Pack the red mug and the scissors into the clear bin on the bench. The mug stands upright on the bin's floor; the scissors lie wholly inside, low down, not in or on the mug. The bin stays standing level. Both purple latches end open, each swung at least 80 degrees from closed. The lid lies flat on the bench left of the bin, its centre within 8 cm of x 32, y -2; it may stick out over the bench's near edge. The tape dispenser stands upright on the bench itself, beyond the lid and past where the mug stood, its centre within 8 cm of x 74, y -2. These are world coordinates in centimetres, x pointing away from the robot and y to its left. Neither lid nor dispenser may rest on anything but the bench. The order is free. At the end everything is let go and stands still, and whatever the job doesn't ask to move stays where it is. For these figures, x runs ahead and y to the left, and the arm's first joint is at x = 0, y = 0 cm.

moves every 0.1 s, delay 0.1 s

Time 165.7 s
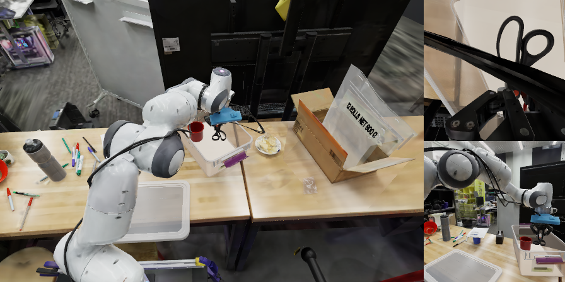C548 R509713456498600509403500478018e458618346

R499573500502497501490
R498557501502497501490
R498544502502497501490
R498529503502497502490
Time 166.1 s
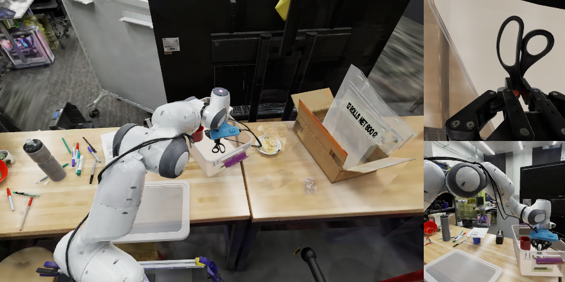C548 R510735455499600508403501477018e460625351

R498520503502497502490
R499511503502498502490
R499506503502498502490
R499503503502498502527
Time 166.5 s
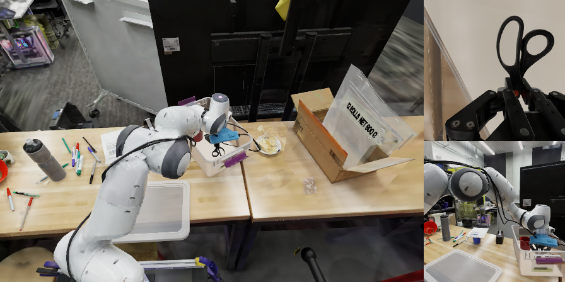C548 R509741455499600508403501477018e461628352

R499502503502498502527
R499502503502498502527
R499502503502498502517
R499502502502498501508
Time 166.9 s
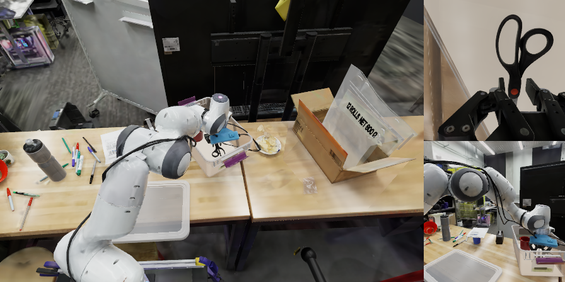C548 R509741455498600509403500476042e461628352

R499502502
R498503501
R498503501
R498502500
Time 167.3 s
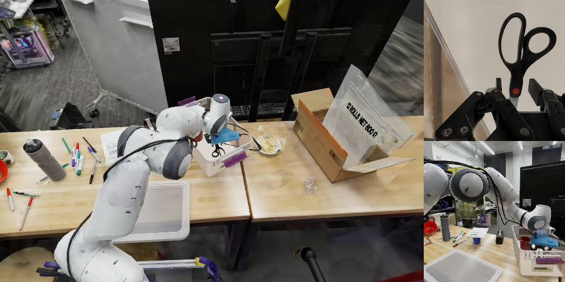C548 R510741455498599510403500475045e461628352

hold
hold
hold
hold
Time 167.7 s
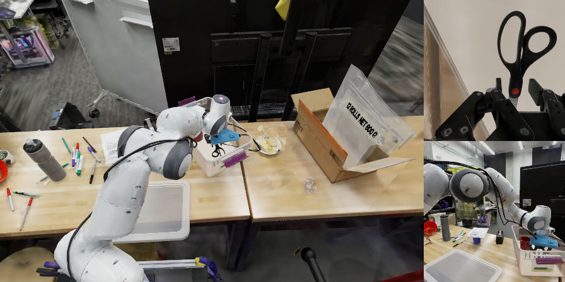C548 R509742456497599510403500475045e461628352

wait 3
R500488499
R500477499
R500458499
R499443498
R497425495
R497413493497500502500
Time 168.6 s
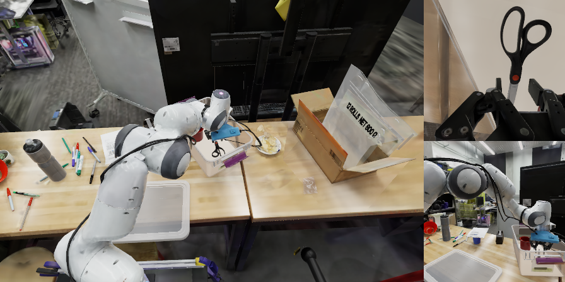C548 R510732457498599513403502475045e460624350

R497406492497501502500
R498404492497501501500
R499411493497501501500
R499419493497502501500
